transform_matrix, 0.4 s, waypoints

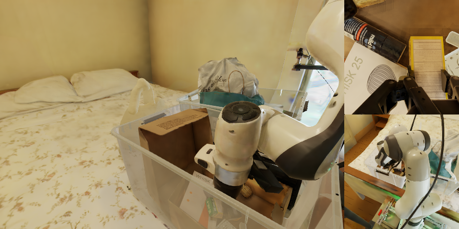R 341 429 -15, 8 -13 -99, -81 58 -14, 38. Camera 176 765 449, 69 -59 -41, -66 -75 -2
matrix: -0.587 -0.806 0.081 0.341 -0.808 0.576 -0.126 0.429 0.055 -0.139 -0.989 -0.015; gripper: 0.038

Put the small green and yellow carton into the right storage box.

matrix: -0.588 -0.806 0.070 0.340 -0.806 0.578 -0.126 0.433 0.061 -0.131 -0.989 0.055
